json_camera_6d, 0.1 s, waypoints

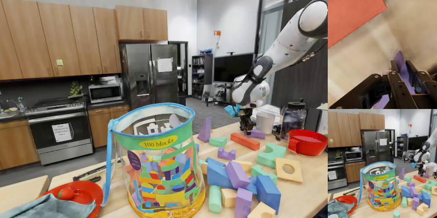R 502 140 909, 24 94 24, 11 -27 96, 19. Camera 437, -7 -96 -27
{"arm": {"position": [0.502, 0.140, 0.909], "rotation": [-0.965, 0.201, 0.168, 0.110, -0.270, 0.957], "gripper": 0.019}}

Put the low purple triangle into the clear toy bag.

{"arm": {"position": [0.484, 0.104, 0.894], "rotation": [-0.966, 0.203, 0.162, 0.104, -0.269, 0.957], "gripper": 0.001}}
